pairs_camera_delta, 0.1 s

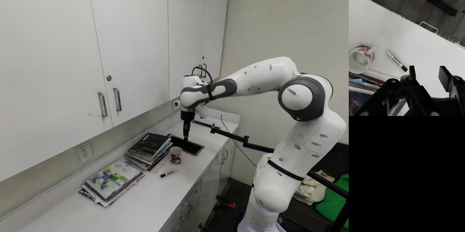R 68 119 972, -2 92 40, -16 39 -91, 41. Camera 866, 0 -91 -42

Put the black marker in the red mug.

position x=-45 y=+73 z=+44 rotation rx=+4.7 ry=-8.9 rz=-17.7 grip=+1
